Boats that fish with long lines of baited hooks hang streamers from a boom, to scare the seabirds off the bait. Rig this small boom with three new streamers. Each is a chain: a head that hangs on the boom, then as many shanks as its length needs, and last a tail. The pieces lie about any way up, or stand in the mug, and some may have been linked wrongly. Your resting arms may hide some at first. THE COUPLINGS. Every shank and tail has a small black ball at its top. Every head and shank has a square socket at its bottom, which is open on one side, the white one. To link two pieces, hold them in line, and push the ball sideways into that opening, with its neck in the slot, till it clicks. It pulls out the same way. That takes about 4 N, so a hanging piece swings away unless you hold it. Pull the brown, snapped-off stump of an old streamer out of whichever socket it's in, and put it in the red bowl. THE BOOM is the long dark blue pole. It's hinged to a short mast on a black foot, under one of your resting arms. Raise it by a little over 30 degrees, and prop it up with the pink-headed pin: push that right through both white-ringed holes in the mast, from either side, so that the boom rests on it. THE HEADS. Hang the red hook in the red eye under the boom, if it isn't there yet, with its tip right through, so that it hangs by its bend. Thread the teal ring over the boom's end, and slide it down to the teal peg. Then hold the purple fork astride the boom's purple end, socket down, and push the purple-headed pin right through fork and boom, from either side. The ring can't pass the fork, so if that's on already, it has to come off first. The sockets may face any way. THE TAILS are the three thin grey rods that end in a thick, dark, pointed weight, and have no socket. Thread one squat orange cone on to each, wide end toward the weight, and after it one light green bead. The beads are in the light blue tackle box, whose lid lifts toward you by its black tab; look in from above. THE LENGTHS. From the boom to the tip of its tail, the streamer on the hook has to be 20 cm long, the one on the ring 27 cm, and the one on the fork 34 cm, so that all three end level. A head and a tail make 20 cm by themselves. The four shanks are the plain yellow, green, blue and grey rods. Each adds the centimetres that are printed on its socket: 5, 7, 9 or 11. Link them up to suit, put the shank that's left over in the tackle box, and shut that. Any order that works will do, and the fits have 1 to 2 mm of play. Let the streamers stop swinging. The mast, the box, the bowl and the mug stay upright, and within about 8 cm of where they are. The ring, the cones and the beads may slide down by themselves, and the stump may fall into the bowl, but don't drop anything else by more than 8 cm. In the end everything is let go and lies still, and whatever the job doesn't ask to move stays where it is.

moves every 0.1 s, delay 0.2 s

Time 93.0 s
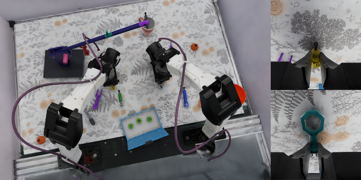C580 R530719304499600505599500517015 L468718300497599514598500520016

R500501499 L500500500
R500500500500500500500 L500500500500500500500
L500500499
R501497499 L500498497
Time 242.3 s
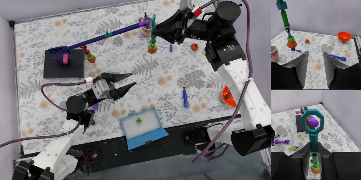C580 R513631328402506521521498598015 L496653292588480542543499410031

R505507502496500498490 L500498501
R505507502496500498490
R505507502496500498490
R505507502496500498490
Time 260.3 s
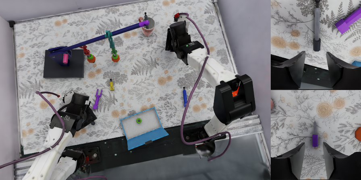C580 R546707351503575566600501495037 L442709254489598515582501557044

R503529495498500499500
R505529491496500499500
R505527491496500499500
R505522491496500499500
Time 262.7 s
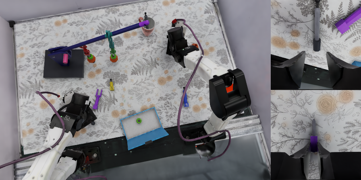C580 R547717350503576565600500495013 L442709254489598515582501557044

hold
hold
hold
hold
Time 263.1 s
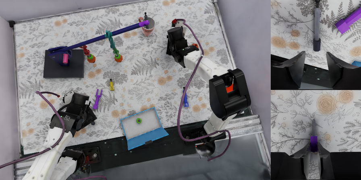C580 R547717350503576565600500495013 L442709254489598515582501557044

hold
hold
hold
hold
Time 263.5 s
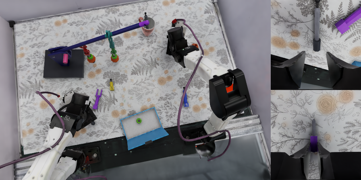C580 R547717350503576565600500495013 L442709254489598515582501557044

R501498499
R501497498499500499490
R500493494
R500489491498500499490
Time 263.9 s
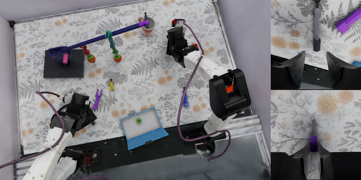C580 R547717350503576565600500495013 L442709254489598515582501557044

R494481485499500499490
R488474479501500500490
R477469465504499501490
R468466455508499502490
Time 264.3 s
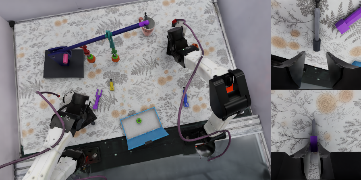C580 R547717349504577564600499495013 L442709254489598515582501557044

R461470442509498502490
R459475435509498501490
R459482434509498502490
R459486435509498502490
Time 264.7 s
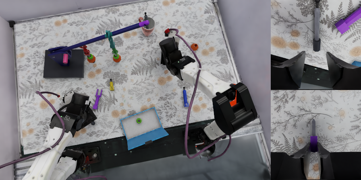C580 R534711330498575567600500503013 L442709254489598515582501557044

R463491444509497503490
R466493454509497504490
R475498469508497505490
R479500479507498505490
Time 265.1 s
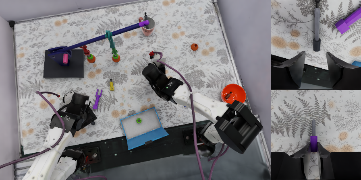C580 R519711309490572569599500515013 L442709254489598515582501557044

R488502490506500504490
R493504495504501502490
R500507498503502500490
R504511498501502498490
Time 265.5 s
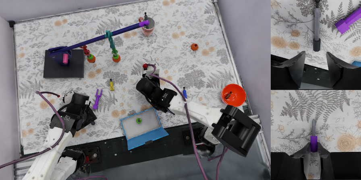C580 R514714303484570570598502520013 L442709254489598515582501557044

R505508498501502498490
R503503499502502498490
R501499500502502499490
R501498500502502499490
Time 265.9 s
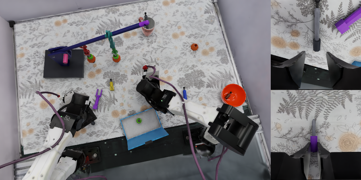C580 R515717302485570569598501520013 L442709254489598515582501557044

R501498500502502499490
R501498500502502499490
hold
hold
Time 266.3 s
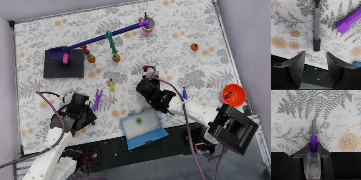C580 R515717302486570570598501519013 L442709254489598515582501557044

hold
hold
hold
hold
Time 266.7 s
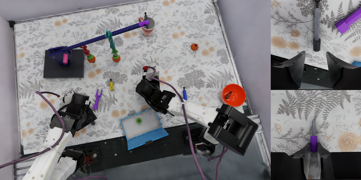C580 R515716302487569571598500518013 L442709254489598515582501557044

hold
R500502499499499500518
R500504499498498500518
R499502499498498500516
R499501500
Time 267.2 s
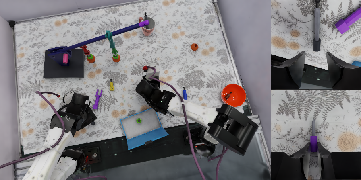C580 R515716302487569571598500518029 L442709254489598515582501557044

hold
R498500500
R499498499
R500495498
R503492497497498499500
R505489496496498497500
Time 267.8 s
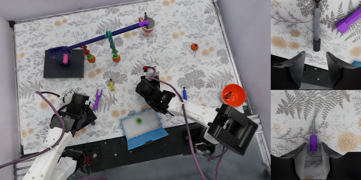C580 R516717302488569571598500518030 L442709254489598515582501557044

R506480496496498497534
R506472497495497498534
R508464504494495500524
R510460510493493502500
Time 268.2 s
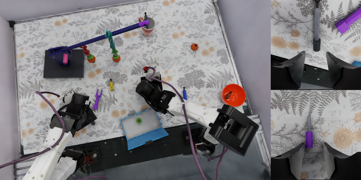C580 R519716300492573568598494518062 L442709254489598515582501557044

R520462521491492502500
R527467527489491502500
R538474537488492502500
R545479543488493502500
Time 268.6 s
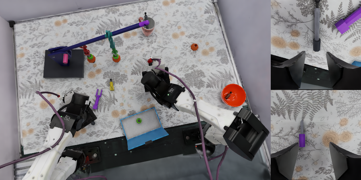C580 R524708305491576564598496518063 L442709254489598515582501557044

R552486546488495501500
R555492548487496501500
R557503547485497499500
R559508545484497499500
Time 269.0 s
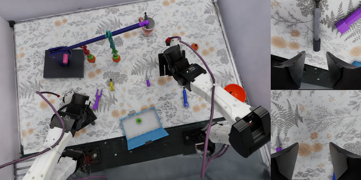C580 R544702323495583556599498512063 L442709254489598515582501557044

R557508543485498500500
R555507542486499501500
R546505539490500502500
R538504536493500503500
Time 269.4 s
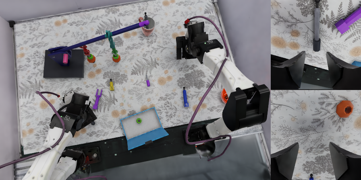C580 R566706339501591542600496505063 L442709254489598515582501557044

R526502527497499504500
R517499524500499504500
R508496515501498504500
R501494510501497504500
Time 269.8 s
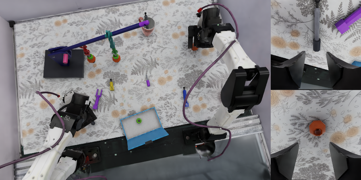C580 R578710349503593537600496500063 L442709254489598515582501557044

R498493506501497504500
R497493504501497504500
R498494504501497504500
R498494505501497504500
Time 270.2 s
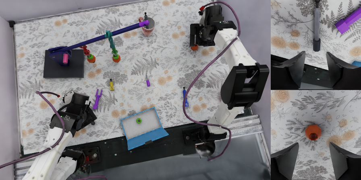C580 R579710351503593537600497500063 L442709254489598515582501557044

R499494504501497503500
R499496503
hold
hold
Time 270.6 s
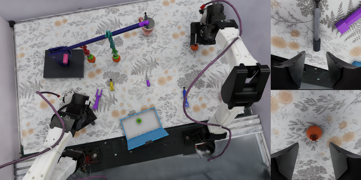C580 R578708352500592538600499502063 L442709254489598515582501557044

hold
hold
hold
R500501502501500500500 L501501502501500499500
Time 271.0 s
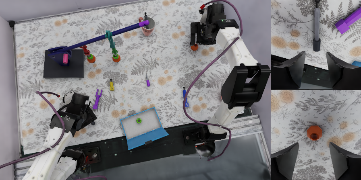C580 R578708352499593538600500503063 L442709254489598515582501557044

R500501504502498500500 L502503504502500499500
R500506506503497500500 L503507507503501499500
R500510508504496500500 L504511509504501498500
R500516508504496500500 L503517506
R501522505502497500500 L502522501
R501526499 L501523496499501500500
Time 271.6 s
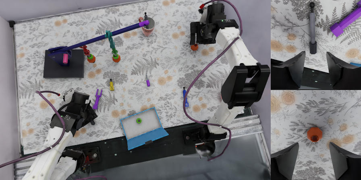C580 R578708354498591540600499507063 L443710257490597520582497557044

R501528495498499500500 L500522494498501500500
R501524493 L500518493497501500500
R501520494498500500500 L499516492497500500500
R501516494 L499513491497500500500
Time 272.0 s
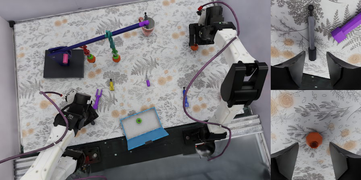C580 R578714354497592539600499508063 L443715257490598519582498557044

R501514495 L499511490497501500500
R501513494 L499508491
R501512495 L500507492
R501511495 L500507493
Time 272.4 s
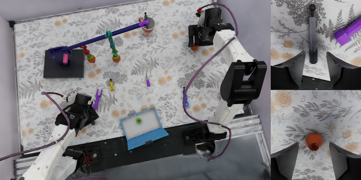C580 R578715353497592539600499508063 L443717256489598518582498557044

R501510495 L500507492
R501510495 L499507492
R501510495 L500505493
R501508495 L500503496
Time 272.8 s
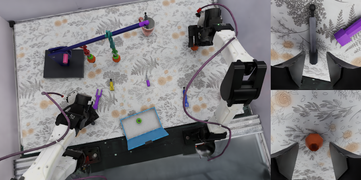C580 R578716353497592539600499508063 L443718255489598517582499557044

R500504498
hold
hold
hold
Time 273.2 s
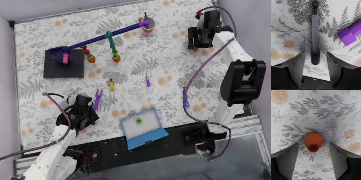C580 R578718352497592538600500508063 L443718254490598516582499557044

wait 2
R500501499
R499501498
R499501498499500500460 L500500500500499500460
R499500499500500500460 L500500500500499500460
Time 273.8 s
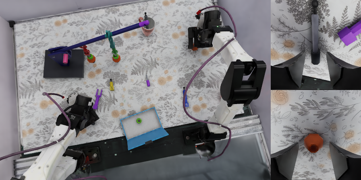C580 R578718352497592539600499508063 L443718254490598516583499556044

R500499500500500500460 L500500500500499500469
R500499500500500500463 L500500500500499500484
R499499500500500500463 L500500500500499500484
R499499500500500500463 L500500500500499500484
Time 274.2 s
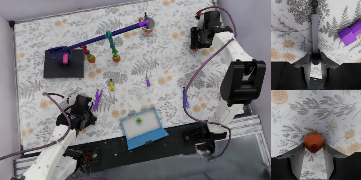C580 R578719352497592538600500508038 L443718254490598516583499556017

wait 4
R500498498 L499498497499500500490
R500497497499500500490 L499497495498500500490
R499492494498499500490 L499492494498501501490
R498487490497499500490 L500486493
R492477485497495501490 L507477504506505501490
R486468480497491502490 L513469516515509501490
R474455470499485504490 L527459535529516500490
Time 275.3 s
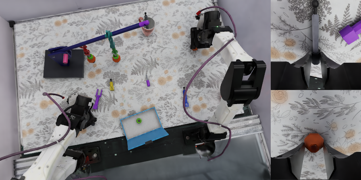C580 R578719351497593537600500508038 L443718252489598514583501555018

R464444467503480506490 L536453549540520500490
R454439456504476507490 L549448555549526499490
R449441446503473507490 L558444557554531498490
R448447437501472507490 L563443550555534497490
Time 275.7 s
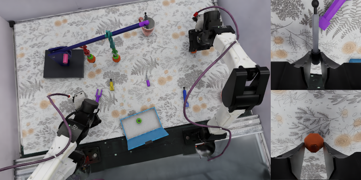C580 R570707343488593536597504523038 L454708260498590543593486535018

R449452432499472507490 L565441544556535496490
R450454431499472507490 L565438537555534495490
R450454431499472507490 L565433533556533493490
R451454431500473506490 L561431528554531492490
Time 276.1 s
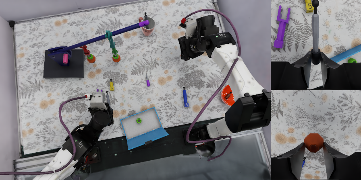C580 R553692326473590533587509549038 L472700269525564573596476488018

R452455431499473506490 L558429524554530491490
R454455432500473506490 L556430518552530491490
R454452435500473507490 L554430513552530490490
R453448442503474508490 L549437509548529491490
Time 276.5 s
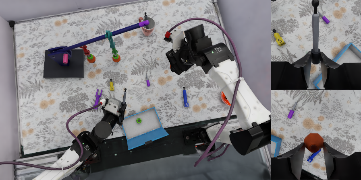C580 R537680307460589524570512571038 L488692275550532580586485452018

R453445447505476509490 L544444506545527492490
R457452454506478509490 L534457507536521494490
R462458460506481509490 L524469509528516496490
R471469470505486508490 L514476510520510497490
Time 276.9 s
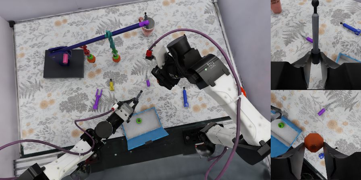C580 R520667291449585514547513587038 L501689277571510569570502428018

R478475478504490507490 L509480511514505497490
R487482485503494506490 L507477510512503496490
R491484489502496505490 L506475509511502495490
R494485493502497505490 L505472509511501494490
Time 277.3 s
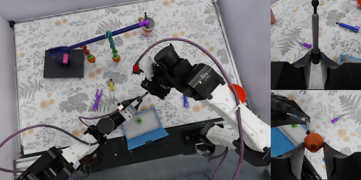C580 R513664284446583509535513593038 L504693278576508565564508424018

R495485495502498505490 L505470509511501494490
R496485496502499505490 L504470509510500494490
R497485496502499505490 L504471509510500495490
R497485496502499505490 L504471509510500495490
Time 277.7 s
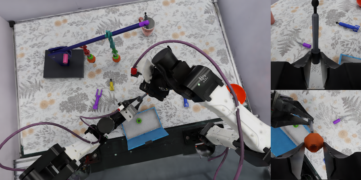C580 R512664283445583509534513593038 L504693279576508564564509423018

R497485497502499505490 L504474508509500495490
R497485497502499505490 L502480504506500496490
R497487498502499504490 L501489501503501498490
R498492499 L500496500
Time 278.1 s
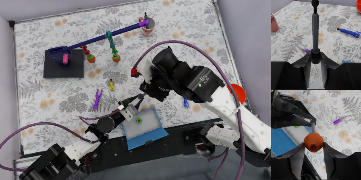C580 R512662282444582509533513594038 L505687281576500564564512424018

R499498500 L500497500
L500498499
R500502501
R500502501
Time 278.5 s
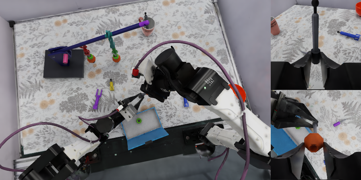C580 R511660282441580509532512594038 L505686281577499564564512424018

R500502501
R500502501 L500503500
R500502501 L500503500
R500502501 L500503500
R500502501 L500503500
R500502501 L500503500
L500503500
L500502500
L500502500
hold
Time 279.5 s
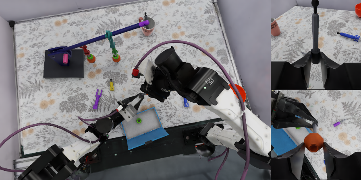C580 R511660282441580509532512594038 L505685281577498564563512424018

hold
hold
hold
hold
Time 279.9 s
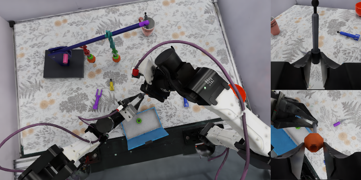C580 R511660282441580509532512594038 L505686281577499564563512424018

R499501501
R499501501501500500490
R498502502
R498503502501500501490
R498506502
R498509501
R500512499
R500511498
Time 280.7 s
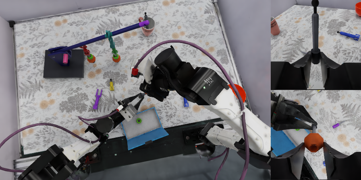C580 R510660283440580510532511594038 L505686281577499564563512424018

R501510497
R502507496499500499490
R502504496
R502502496
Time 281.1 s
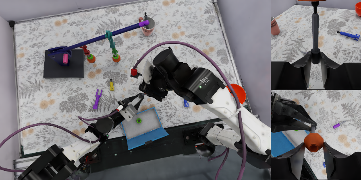C580 R510663283441580510532512594038 L505686281577500564563512424018

R502502496
R502502496
R502502496
R502502497
R502501497
R501499498
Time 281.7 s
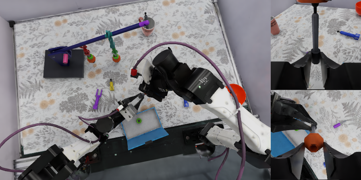C580 R510664283441581509532513594038 L505686281577500564563512424018

R501497499
R501497500
R501498501
hold
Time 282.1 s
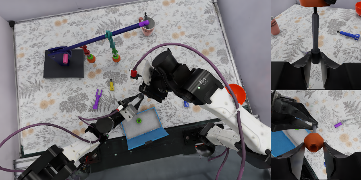C580 R510664282442581509532513594038 L505686281577500564563512424018

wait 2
R499501501
R498501501501500501490
R497503502
R495505503501501501490
R495507503
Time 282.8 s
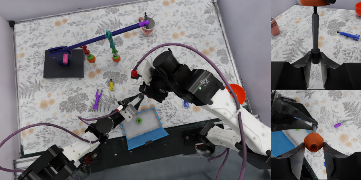C580 R510664282441580509532512594038 L505685281577499564563512424018

R495508502
R495507502
R496506501
R496506500
